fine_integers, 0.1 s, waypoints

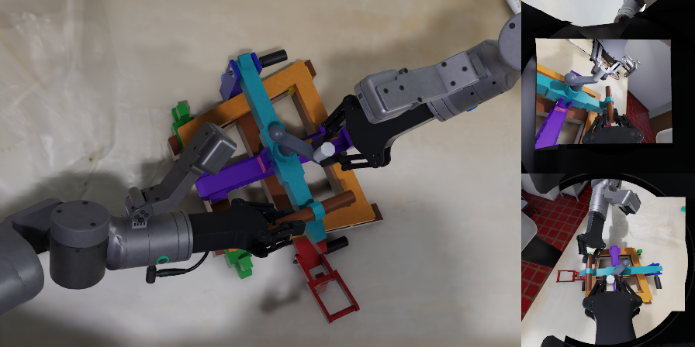R 377 -4 173, -27 64 -72, 91 41 1, 18. L 297 26 132, 18 -95 -25, -66 -30 68, 17. Camera 178 198 848, 24 -18 -96, 1 -98 18
37668,-439,17299,-13246,-20560,-5539,1803,29673,2629,13197,17894,-5567,6797,1693

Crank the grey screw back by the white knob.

37693,-431,17482,-13165,-20645,-5669,544,29619,2585,13260,17927,-5582,6844,468
